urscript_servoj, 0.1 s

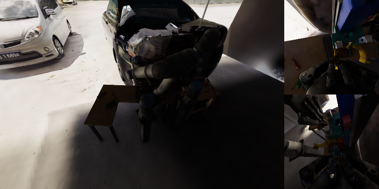R joints -52 -97 -140 -6 121 -17, 357 34 698, -2 64 -76, 88 -36 -32, 16. L joints -73 -71 -141 -50 80 49, 366 177 719, 19 -13 -97, -55 -84 1, 9. Camera -509 482 1448, 66 -24 -71, -35 -94 0
servoj([-0.9070, -1.6957, -2.4425, -0.1068, 2.1162, -0.2926]) # right
rq_move(209) # right
servoj([-1.2665, -1.2339, -2.4598, -0.8771, 1.3895, 0.8566]) # left
rq_move(230) # left

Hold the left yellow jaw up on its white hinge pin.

servoj([-0.9124, -1.7066, -2.4266, -0.1230, 2.1301, -0.3053]) # right
rq_move(254) # right
rq_move(254) # left
